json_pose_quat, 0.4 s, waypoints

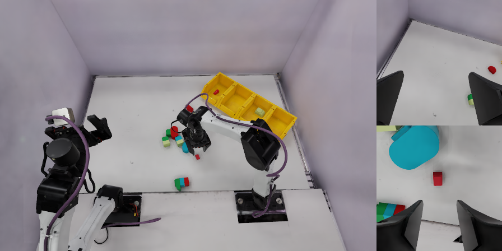R 222 -48 69, 7 2 -100, 33 -94 1, 47. L 190 323 367, 98 16 -13, 18 -97 18, 95. Camera -171 6 947, 51 -1 -86, -2 -100 0
{"right": {"position": [0.222, -0.048, 0.069], "rotation": [0.003, -0.985, -0.167, -0.036], "gripper": 0.047}, "left": {"position": [0.190, 0.323, 0.367], "rotation": [0.005, 0.740, 0.127, 0.661], "gripper": 0.095}}

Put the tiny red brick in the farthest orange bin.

{"right": {"position": [0.223, -0.045, 0.018], "rotation": [0.008, -0.984, -0.172, -0.037], "gripper": 0.048}}
